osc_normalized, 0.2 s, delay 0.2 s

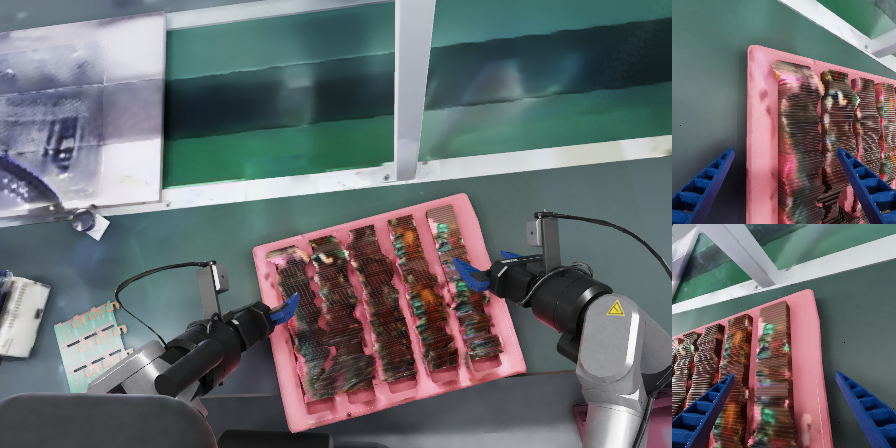R 373 -361 80, 53 51 -68, 23 -85 -47, 101. L 288 0 80, 52 -30 -80, 23 -85 47, 101. Camera 155 -200 987, 30 10 -95, 2 -100 -9

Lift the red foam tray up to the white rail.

[0.004, 0.005, -0.029, 0.000, 0.000, 0.000, -1.00, -0.001, -0.003, -0.026, 0.009, 0.011, -0.011, -1.00]
